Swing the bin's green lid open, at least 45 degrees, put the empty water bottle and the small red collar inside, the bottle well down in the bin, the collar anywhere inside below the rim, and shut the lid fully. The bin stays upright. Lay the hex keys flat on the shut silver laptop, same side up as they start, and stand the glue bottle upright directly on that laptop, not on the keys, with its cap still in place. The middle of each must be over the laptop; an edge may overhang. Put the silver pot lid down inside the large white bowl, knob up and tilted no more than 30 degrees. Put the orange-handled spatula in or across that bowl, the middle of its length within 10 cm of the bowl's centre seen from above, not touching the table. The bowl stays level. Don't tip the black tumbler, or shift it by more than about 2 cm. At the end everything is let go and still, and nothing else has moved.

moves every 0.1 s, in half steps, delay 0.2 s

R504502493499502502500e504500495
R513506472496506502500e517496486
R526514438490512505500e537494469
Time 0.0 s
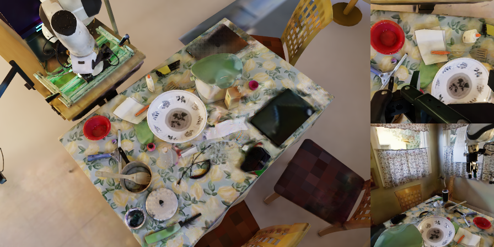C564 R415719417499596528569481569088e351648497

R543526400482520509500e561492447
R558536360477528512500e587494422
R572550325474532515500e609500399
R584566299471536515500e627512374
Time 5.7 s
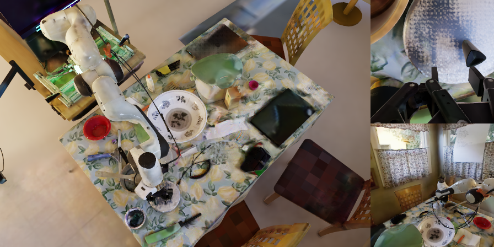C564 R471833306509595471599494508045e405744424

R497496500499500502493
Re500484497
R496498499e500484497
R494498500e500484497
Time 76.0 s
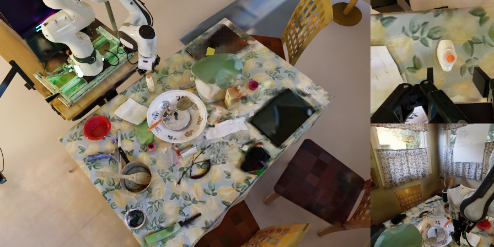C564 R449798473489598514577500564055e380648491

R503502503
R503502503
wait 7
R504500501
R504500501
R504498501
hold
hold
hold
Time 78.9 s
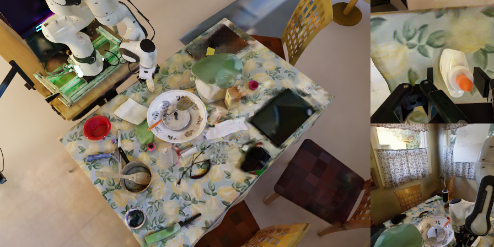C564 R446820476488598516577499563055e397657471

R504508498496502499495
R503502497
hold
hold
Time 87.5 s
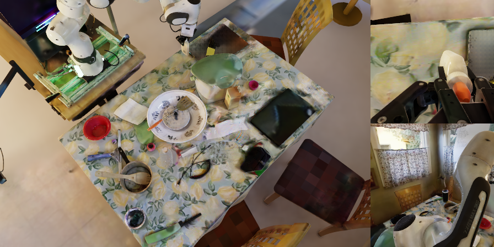C564 R499801530488598514577500564028e417668483

R573530572
R571540571497504500490
R570548569
R552546550
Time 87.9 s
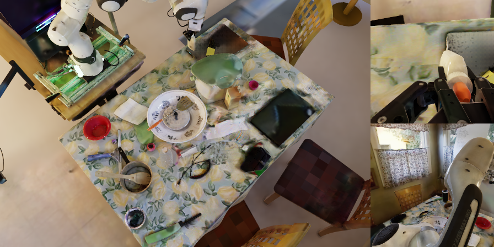C564 R509801539488598515577500564028e424674487

R542556540
R534562531
R531564529496502499490
R522552524
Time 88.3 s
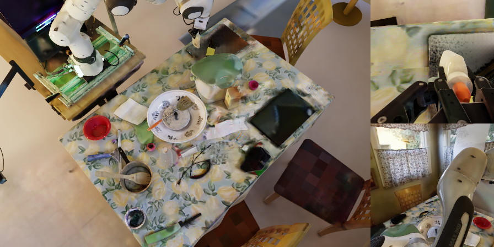C564 R515804546488598516577499564028e430681489

R516550519
R512546513494502498490
R509546511494502498490
R508544512495502496490
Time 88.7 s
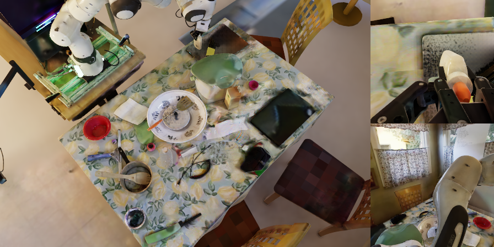C564 R518811548487598516577500564028e434687491

R508542512495502496490
R510542513495502496490
R510542513494502495490
R510540513494502495490
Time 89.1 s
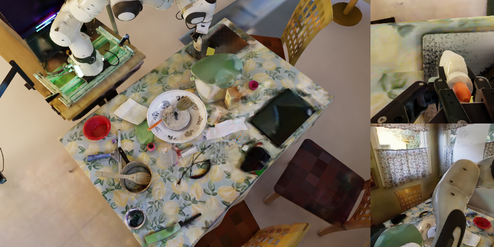C564 R518814548486598516577500564028e435688491

R508534515495502493490
R508528515497502495490
R510524513497502495490
R508522512495502496490
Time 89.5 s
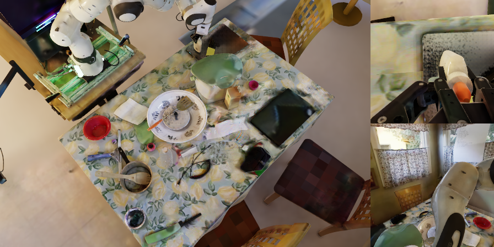C564 R518817548486598516577501564028e436690491

R508522512495502496490
R507522511495502496490
R505520512495502496490
R504514508
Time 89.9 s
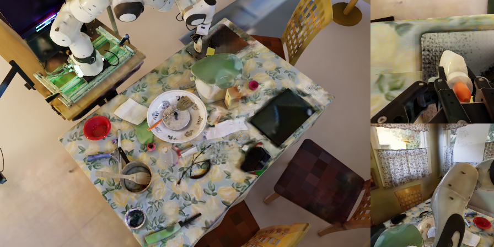C564 R518817548487598516577500564028e436691492

R503508505
R503502500
R501502496
R501502496
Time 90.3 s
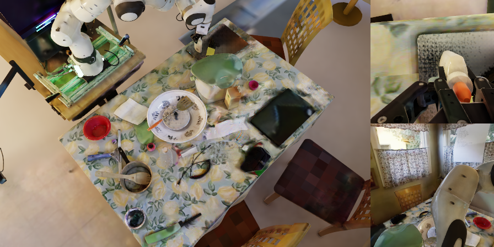C564 R519819550488598514578501563028e437692493

R500502497
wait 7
R500502497500500500530
R500502497500500500530
R500502497500500500530
R497500500500500500523
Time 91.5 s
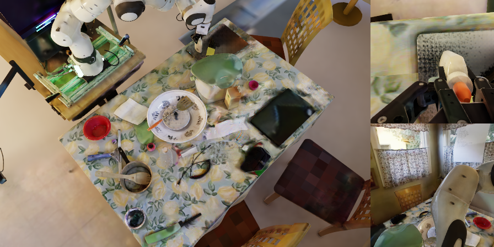C564 R519819550488598514578500563028e437692494

R499496504503500500514
R498492506503500500505
R498492506
R496492505
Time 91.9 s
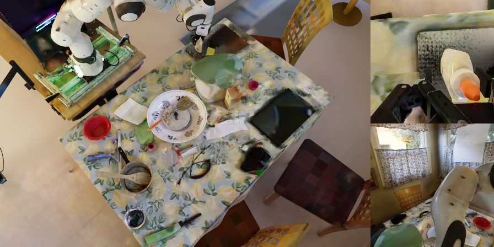C564 R519820549488598514578500563059e437692493

R496494505
R496494502
R496496499
R496498499
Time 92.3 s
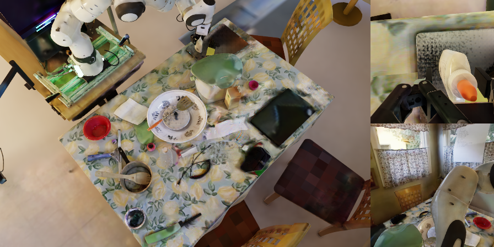C564 R519820550489598514578500563058e437692493

R496498499
R494498500
R494498500
R497476497
R499452492
R504414485
R502384479
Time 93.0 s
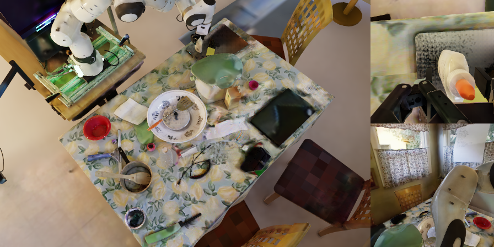C564 R520819550489598515578499563058e437692493

R505380473489490504500
R506388468479482506500
R509416468471474507500
R517440470464468506500
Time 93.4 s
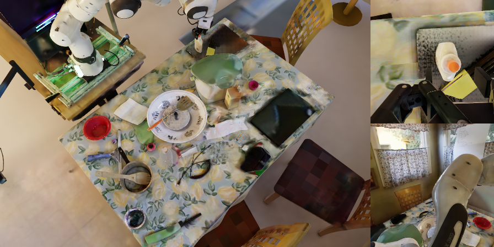C564 R522804547489598513577500564058e433686492

R525464471459464505500
R530476471456464505500
R536484470456464505508
R541488470458464506508
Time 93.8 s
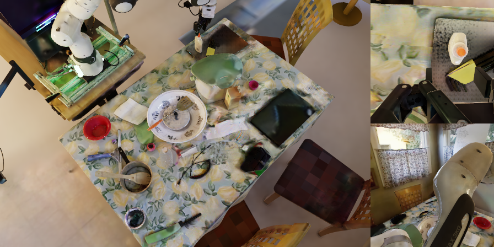C564 R521793543485599496566513574058e431683496

R546492468459464505512
R547492466459464505505
R548492465458466506509
R547490466458466506505
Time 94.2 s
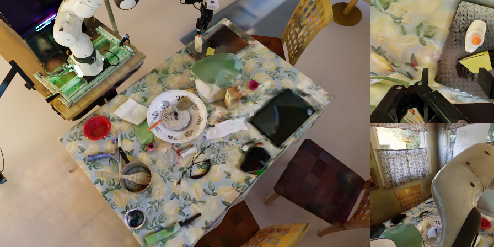C564 R523790539485595473551531580069e433686504

R548492465458466506508
R548492465458464506500
R547492463458464506500
R547492463458464506500
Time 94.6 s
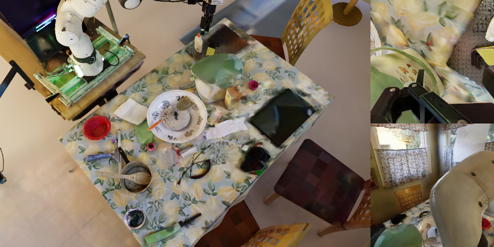C564 R527788533488588453535548581078e434692511

R545492465456466505500
R545492465456466505500
R544492467458464504500
R543490468458464504500
